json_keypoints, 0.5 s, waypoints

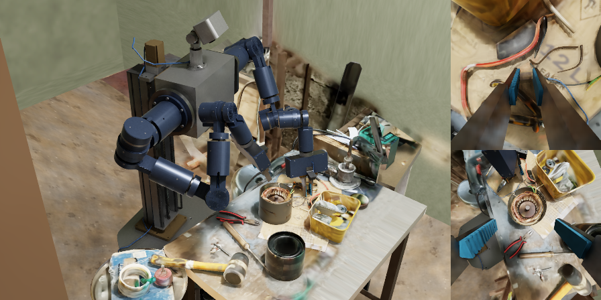R 396 -122 222, 24 35 -90, 83 -56 0, 81. L 509 85 20, 20 -19 -96, -68 -74 1, 18. Base. Head 5 58. Camera 945 -1456 1295, -38 73 -56, 89 46 0
{"right": {"points": [368.0, -164.3, 330.4, 354.6, -93.4, 222.1, 438.1, -150.0, 221.7]}, "left": {"points": [485.5, 107.5, 135.3, 496.4, 70.8, 20.0, 522.2, 98.8, 19.8]}, "base": [0.0, 0.0, 0.000], "head": [0.086, 1.011]}

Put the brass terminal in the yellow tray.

{"right": {"points": [367.9, -164.2, 330.3, 354.8, -93.6, 221.9, 437.8, -149.8, 221.6]}, "left": {"points": [485.5, 107.8, 174.8, 502.4, 78.1, 59.4, 516.0, 92.8, 59.3]}}
